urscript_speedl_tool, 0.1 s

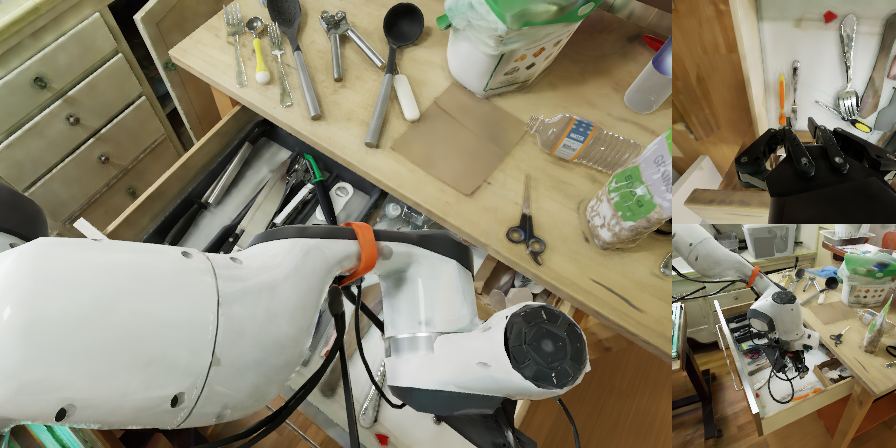R 223 698 109, 15 98 10, -81 7 58, 31. Camera 850, 0 89 45, 100 0 0

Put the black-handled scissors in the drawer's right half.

speedl(in_tool([-0.101, 0.009, -0.097, -0.03, -0.18, 0.00]), a=5)
rq_move(150)
